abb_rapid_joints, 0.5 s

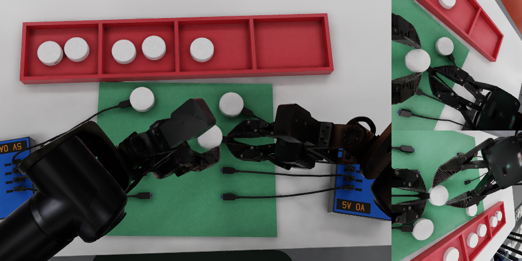R joints -49 -50 72 -94 -37 19 34, 454 -73 47, 15 72 -68, 98 -22 -1, 12. L joints -35 26 -49 -107 25 68 -17, 461 -25 48, 31 -53 -79, -86 -51 0, 48. Camera 298 4 842, 21 -1 -98, 1 -100 1
T_ROB_R: MoveAbsJ [-48.8,-50.2,72.2,-94.2,-36.8,18.6,34.0], vmax, fine, tool0;
T_ROB_R: g_MoveTo 11.8;
T_ROB_L: MoveAbsJ [-35.1,25.5,-48.8,-107.3,25.3,68.3,-16.7], vmax, fine, tool0;
T_ROB_L: g_MoveTo 48.4;

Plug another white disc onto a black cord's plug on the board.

T_ROB_R: MoveAbsJ [-48.7,-50.6,72.2,-94.2,-36.6,17.3,34.7], vmax, fine, tool0;
T_ROB_R: g_MoveTo 31.4;
T_ROB_L: MoveAbsJ [-35.2,25.5,-48.9,-107.3,25.5,68.0,-17.0], vmax, fine, tool0;
T_ROB_L: g_MoveTo 33.7;
